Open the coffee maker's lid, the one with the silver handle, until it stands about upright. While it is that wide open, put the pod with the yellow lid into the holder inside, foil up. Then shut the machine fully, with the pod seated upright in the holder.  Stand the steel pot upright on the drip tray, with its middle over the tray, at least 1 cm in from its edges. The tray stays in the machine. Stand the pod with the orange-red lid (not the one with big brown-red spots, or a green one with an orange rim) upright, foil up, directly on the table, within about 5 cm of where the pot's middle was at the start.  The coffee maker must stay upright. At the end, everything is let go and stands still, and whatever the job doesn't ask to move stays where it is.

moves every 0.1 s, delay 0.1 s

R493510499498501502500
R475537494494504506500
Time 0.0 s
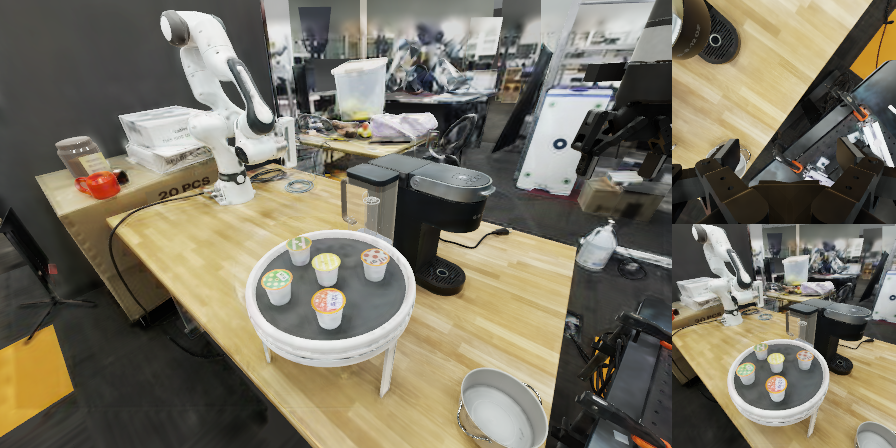C531 R610545352501600498600498492085

R450574482486509511500
R426614461477515516500
R435601462479513514500
R426620435471518515500
R446589445477513510500
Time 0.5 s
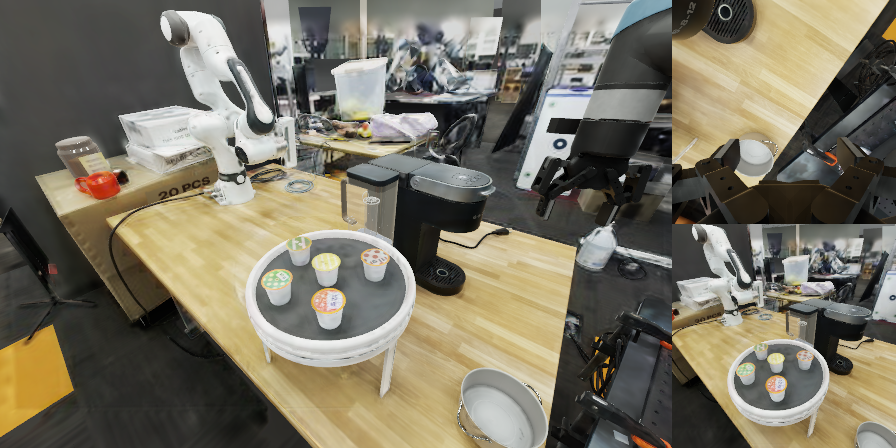C531 R595566346489598485598508482085

R442602417470517511500
R459576431477513507500
R458584405471517507500
R471562424477513504500
R473563405472515503500
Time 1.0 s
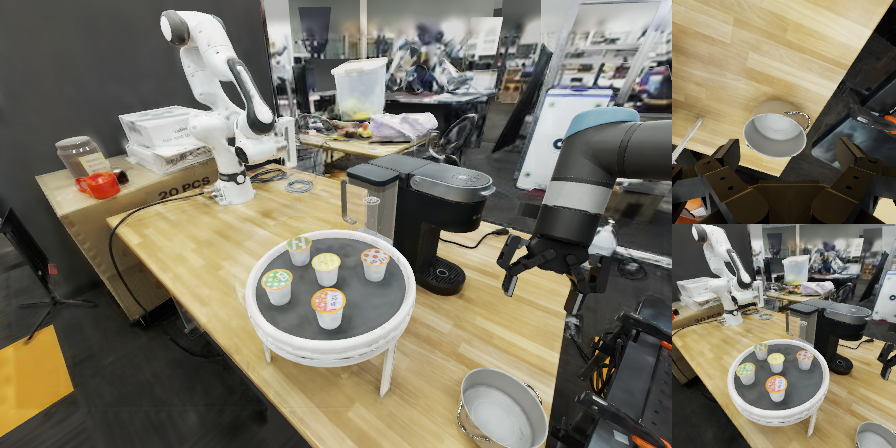C531 R579594326475589463593511464085

R480556401471515502500
R486546410474513501500
R492532432481510500500
R497519455488506500500
R499510474493503499500
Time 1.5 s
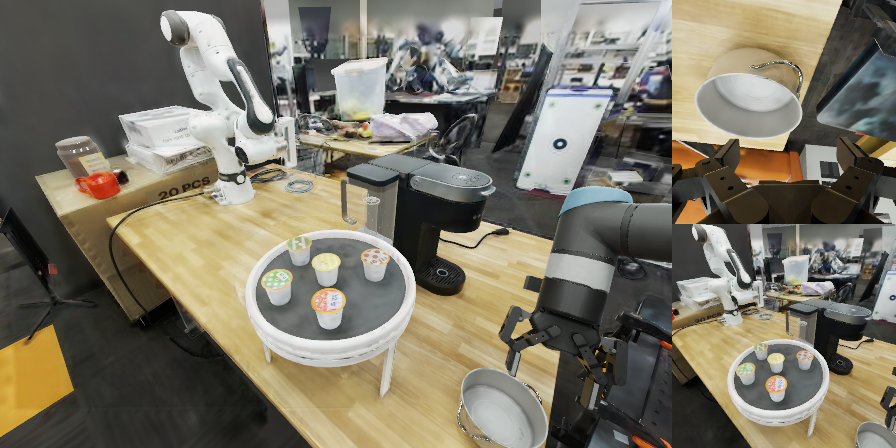C531 R572609301466577446586503450085

R501505485496501500500
R501503491
R501502494
R501502496
R501501498
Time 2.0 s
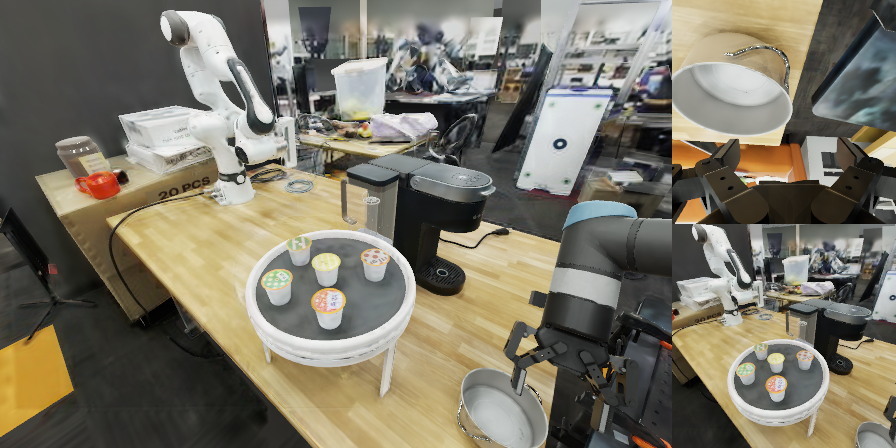C531 R572610297465574443585500448085

hold
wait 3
R499507502
R498523502
R497539501
R497543500
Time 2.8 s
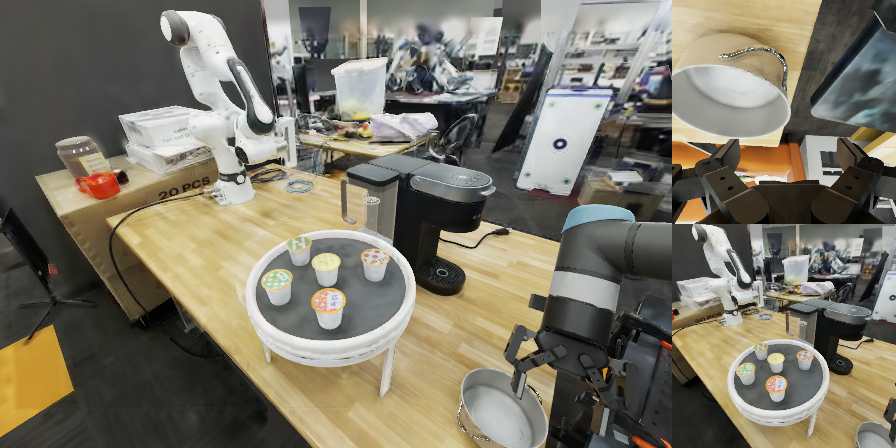C531 R572613296465574442586500448085

R498535499
R499523498
R499513499
R500506499
R500503499
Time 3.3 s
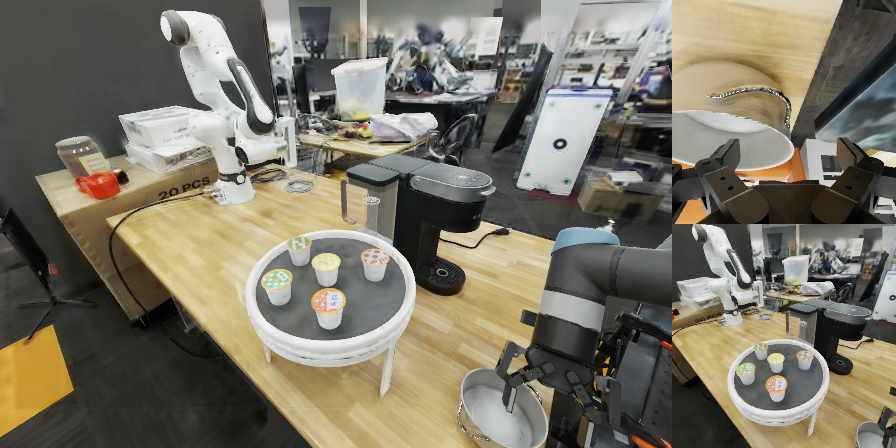C531 R572622296465574443586500448085

hold
hold
hold
hold
hold
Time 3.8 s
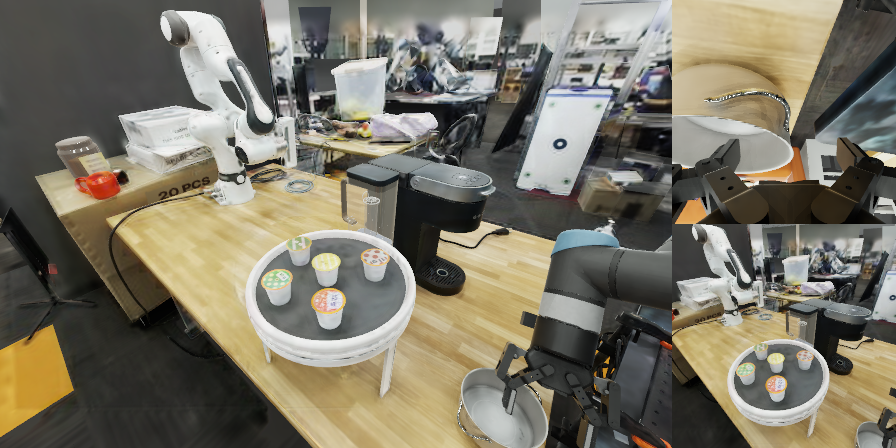C531 R572623296465574443585500448085

R500499500500500500460
R500499500500500500460
R500499500500500500460
hold
R499499501501500500460
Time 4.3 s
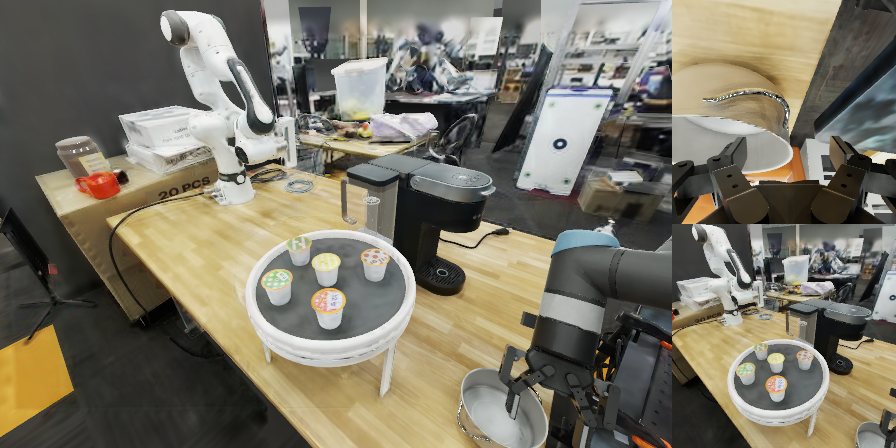C531 R572623296465574442585500448065

R499500501501500500460
R499500501501500500460
R500500501500500500460
R500500501500500500464
R500500501500500500478
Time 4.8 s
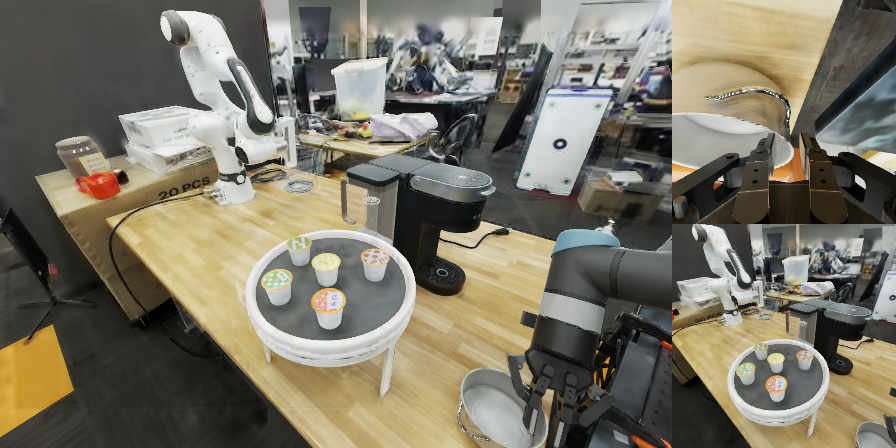C531 R572622296465574443585500448015

R500500501500500500491
R500500501500500500494
R500500501500500500494
R500500501500500500494
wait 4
R500494500
R500488500
R500482500
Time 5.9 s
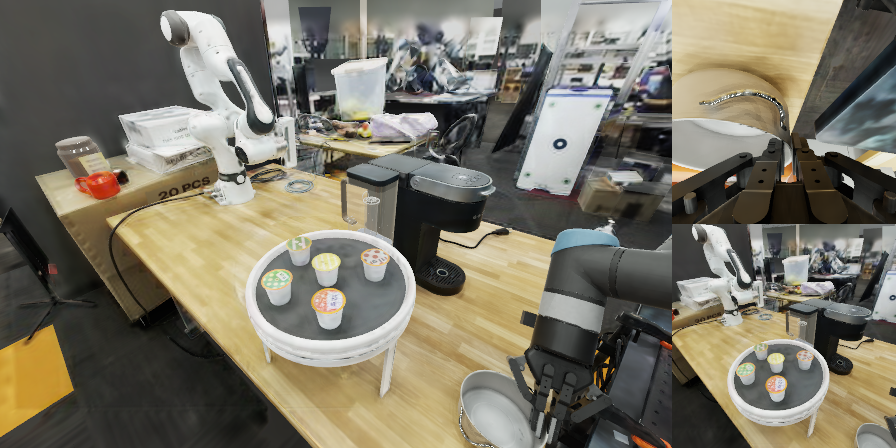C531 R572622296465574443585500448006

R500479500
R500482500
R500481500
R500480500
R500478500
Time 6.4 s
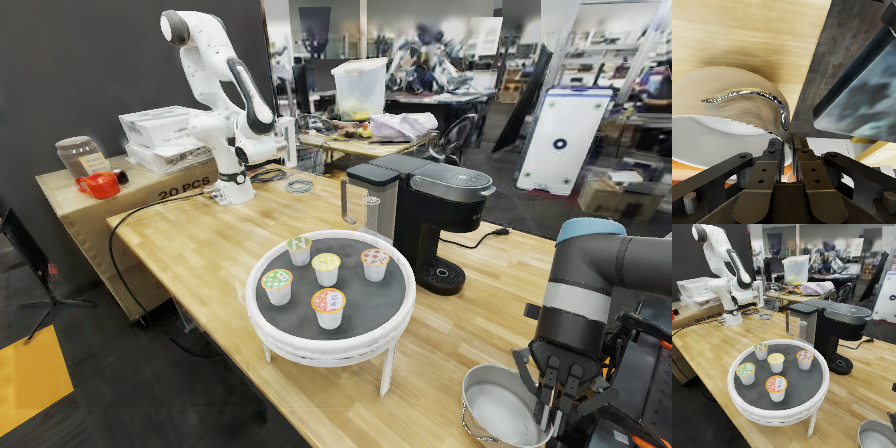C531 R572617296465574443585500448006

R500476500
R499480500
R499486500
R499491500
R500495499
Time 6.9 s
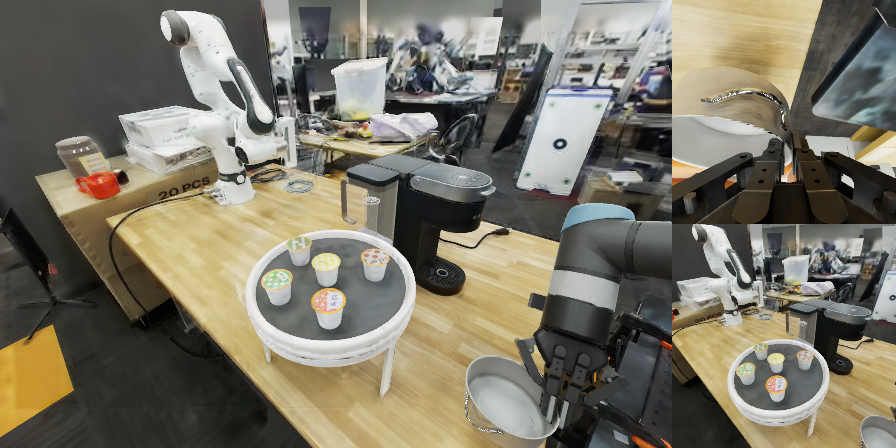C531 R572611296465574443585500448006

R500497499
hold
hold
hold
hold
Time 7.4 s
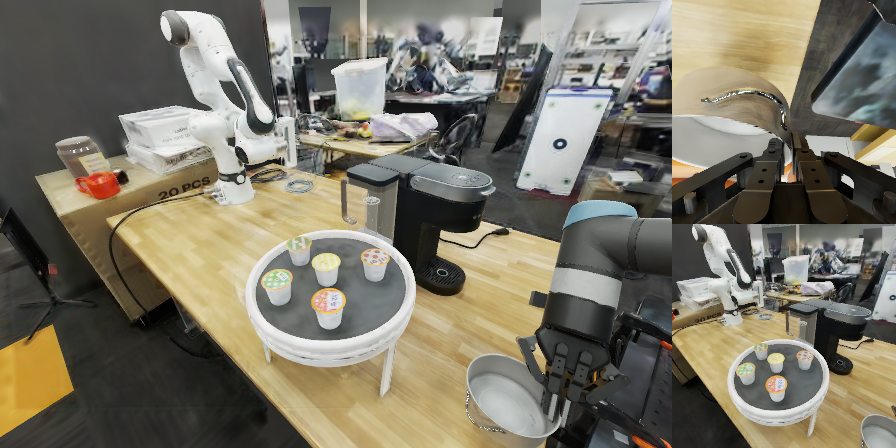C531 R572610296465574443585500448006

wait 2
R497500515500504500494
R492499556500513500494
R492498611500526500494
R493498605500524500494
R505499646500534500494
R509500614500526500494
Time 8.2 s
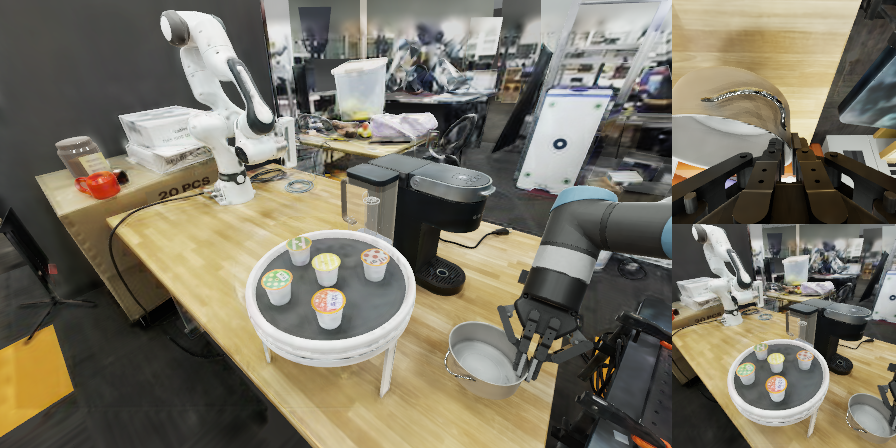C531 R569609315457574449577500436006

R525501642500533500494
R524502608500525500494
R537503620499528500494
R538504604499524500494
R531504578499518500494
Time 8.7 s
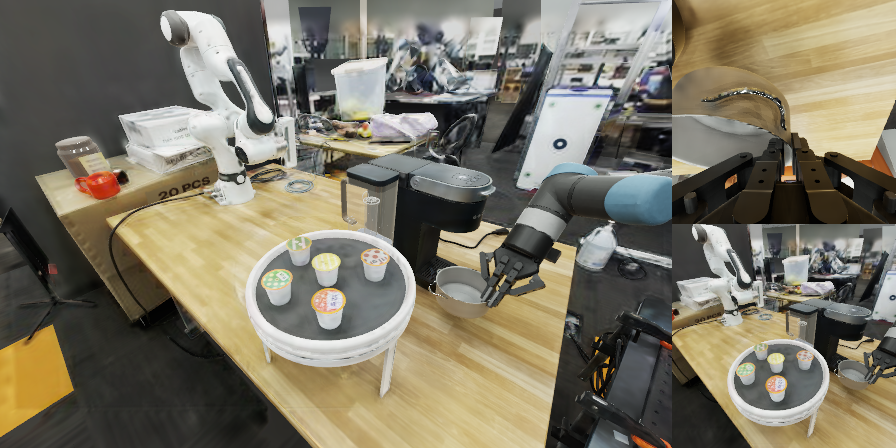C531 R575609352444574464555501416006

R523503551500512500494
R514503528500507500494
R508502514500504500494
R504502507
R502501504
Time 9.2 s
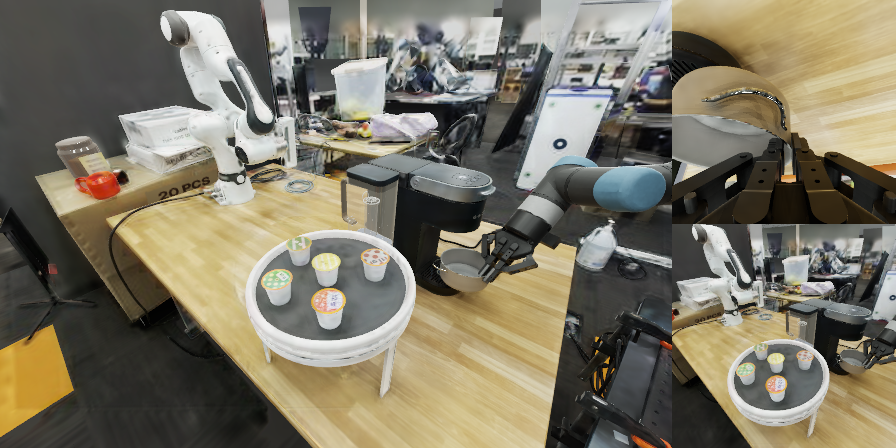C531 R581610367439574471544501410006

R501501502
hold
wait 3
R497503504500498500494
R495506508500496500494
R493509513500494500494
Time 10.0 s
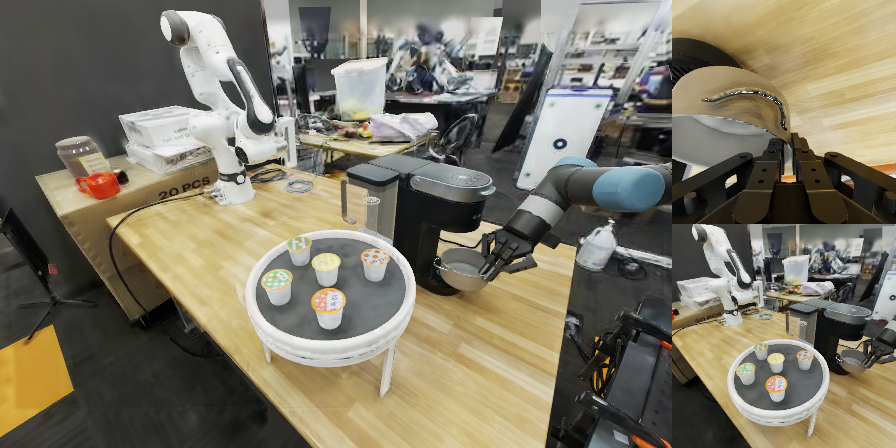C531 R581610368439574471543500410006

R491511515500493499494
R493509512500494499494
R494509509500496499494
R495508505
R496508503
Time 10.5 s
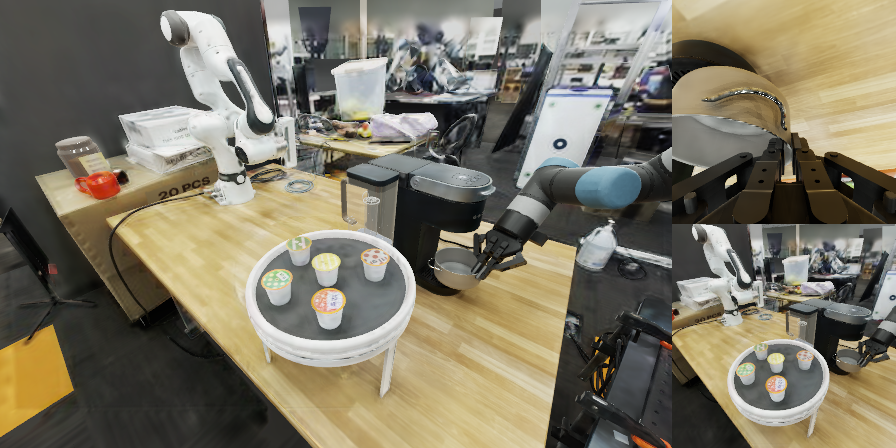C531 R580613372441574468547500412006

R496509502
R497507501
R498505500
R498503499500499500521
R499502498500499500521
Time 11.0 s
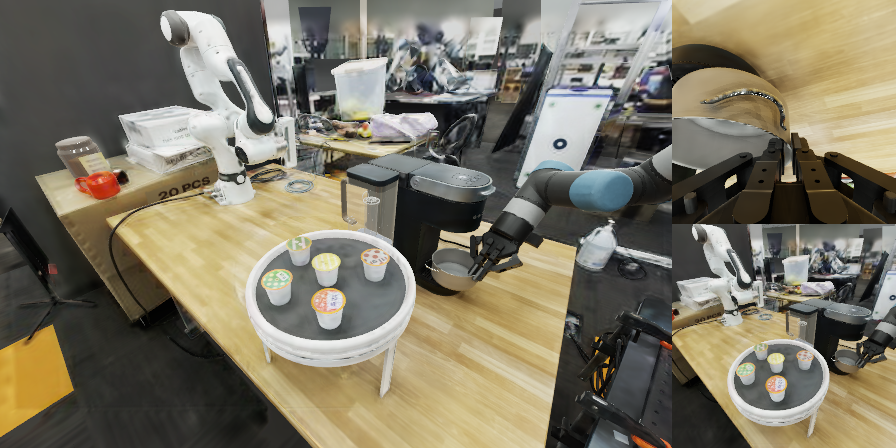C531 R579615373441575468548500412006

R499501498500499500521
R499501498500499500521
R499500498500500500513
hold
hold
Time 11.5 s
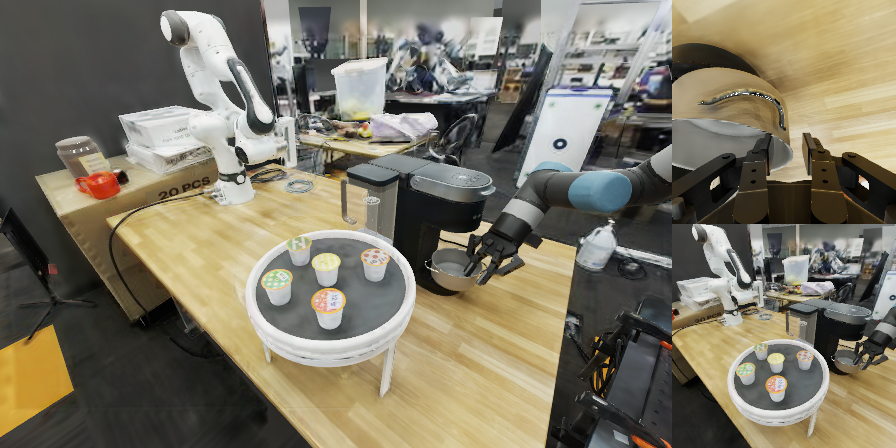C531 R579615373442574468548500412027

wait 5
R504494501
R507489501
R510485501
R512482501
R513480501
R510484501
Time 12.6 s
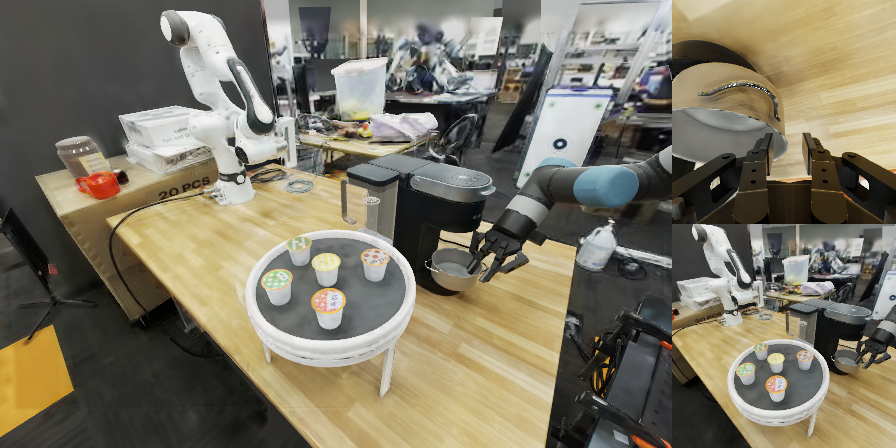C531 R580612372441574468548500412027

R512485499
R513486497
R516487494
R517487492
R518487490
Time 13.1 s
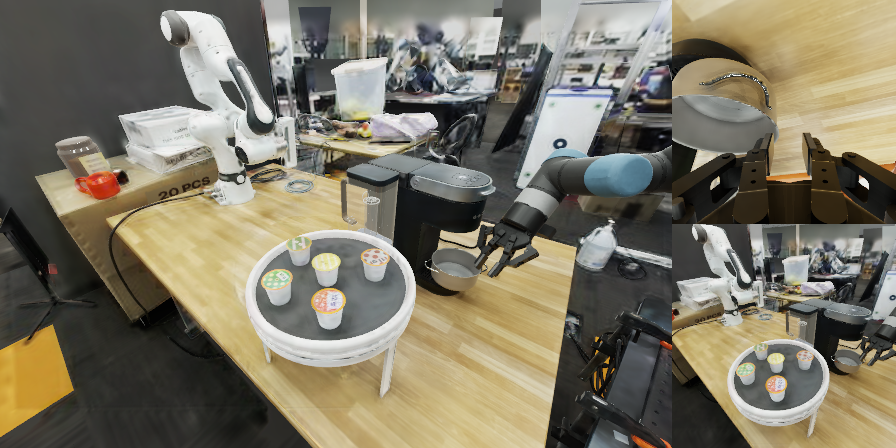C531 R583607371441574468548500412027

R517489491
R513492493
R509495496
R505498498
R503499499
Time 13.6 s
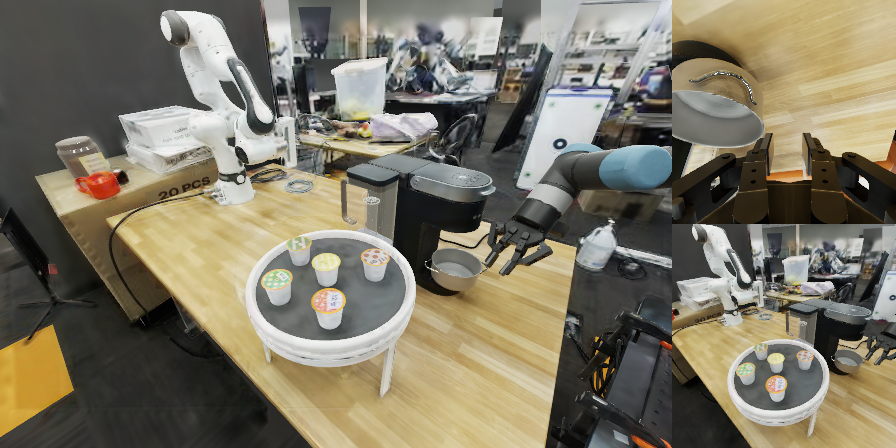C531 R587604369441574468548500412027

R502500500
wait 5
R500500500501499500500
R500498501505496501500
R500495503511493502500
R499492505519488503500
